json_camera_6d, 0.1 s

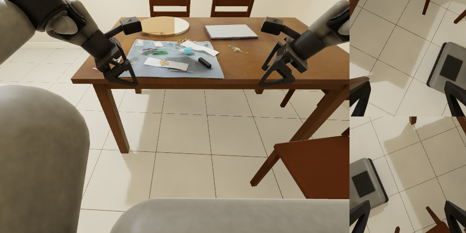R 250 -117 480, -48 43 77, 43 -65 63, 89. L -126 -119 483, 48 44 76, 41 66 -64, 89. Base. Camera 469, 0 -69 -72
{"right": {"position": [0.250, -0.117, 0.480], "rotation": [-0.765, -0.632, -0.122, 0.433, -0.646, 0.629], "gripper": 0.089}, "left": {"position": [-0.126, -0.119, 0.483], "rotation": [0.776, -0.615, -0.140, 0.406, 0.657, -0.635], "gripper": 0.089}, "base": [0.000, 0.000, 0.000]}

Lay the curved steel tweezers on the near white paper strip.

{"right": {"position": [0.250, -0.117, 0.480], "rotation": [-0.765, -0.632, -0.123, 0.432, -0.646, 0.629], "gripper": 0.089}, "left": {"position": [-0.126, -0.119, 0.483], "rotation": [0.776, -0.615, -0.140, 0.406, 0.657, -0.635], "gripper": 0.089}, "base": [0.009, 0.004, 0.000]}
